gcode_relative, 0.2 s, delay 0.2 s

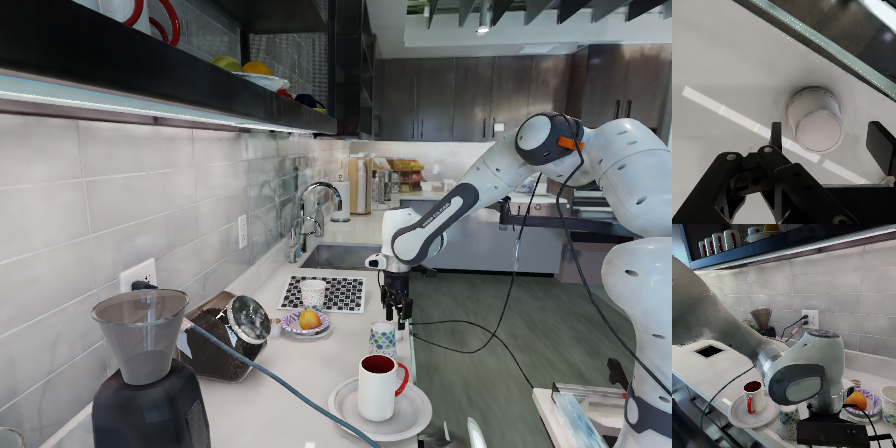R 445 -480 51, 0 0 -100, -56 83 0, 65. Camera 396 632 575, 20 -96 -20, -98 -20 0

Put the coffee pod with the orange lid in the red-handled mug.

G91 G1 X0.0 Y0.0 Z0.0 A0.2 B0.1 C0.0 S24.2
